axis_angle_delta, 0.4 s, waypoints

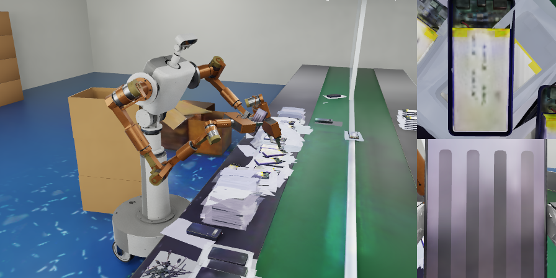R 682 -15 355, 44 89 -11, 88 -46 -13, 64. L 705 238 163, 25 25 -94, 72 -69 1, 84. Base. Camera 1338 -1646 896, -46 82 -34, 87 49 0

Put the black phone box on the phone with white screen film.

right position: -3.4 5.5 -7.1; rotation: -0.84 0.26 0.47 13.9; gripper: 4.7
left gripper: 8.4
base: 0.0 0.0 -0.1
